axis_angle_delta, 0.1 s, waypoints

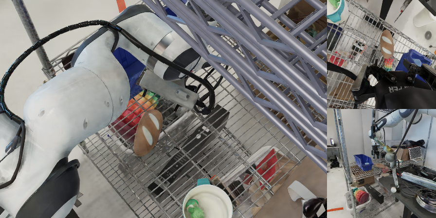R 683 160 101, -28 6 -96, -49 85 20, 89. Camera 357 -274 1140, 28 35 -89, 79 -61 0

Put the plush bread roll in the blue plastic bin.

position: -0.1 0.3 -2.1; rotation: 0.48 -0.51 -0.72 0.3
